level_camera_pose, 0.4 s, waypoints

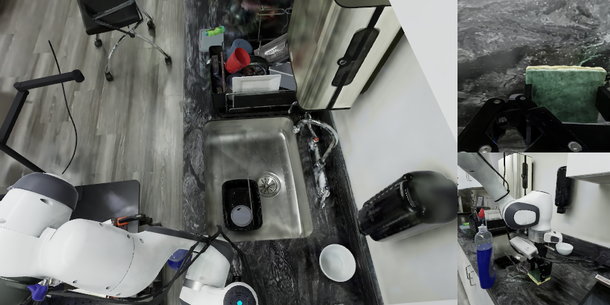R 15 1034 -5, -1 100 0, 4 0 100, 67. Camera 1085, -1 89 45, 100 1 0
R504758249499600500504500600067

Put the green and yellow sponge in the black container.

R510757290499600500499500600027
